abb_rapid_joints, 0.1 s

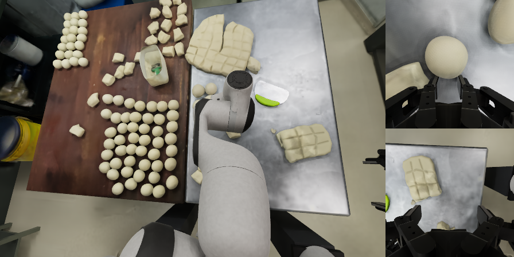R joints 1 -40 1 -153 1 114 44, 336 -293 319, 2 1 -100, -100 -3 -2, 85. L joints -56 49 33 -97 -35 133 -145, 591 7 27, -2 2 -100, 100 5 -2, 28. Camera 368 54 763, 21 18 -96, 4 -98 -17
T_ROB_R: MoveAbsJ [0.9,-40.4,0.8,-153.0,1.0,113.6,44.4], vmax, fine, tool0;
T_ROB_R: g_MoveTo 84.9;
T_ROB_L: MoveAbsJ [-56.2,48.8,33.4,-96.8,-34.5,133.1,-144.5], vmax, fine, tool0;
T_ROB_L: g_MoveTo 28.2;

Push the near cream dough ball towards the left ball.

T_ROB_L: MoveAbsJ [-56.5,45.4,33.5,-103.6,-33.5,137.8,-130.3], vmax, fine, tool0;
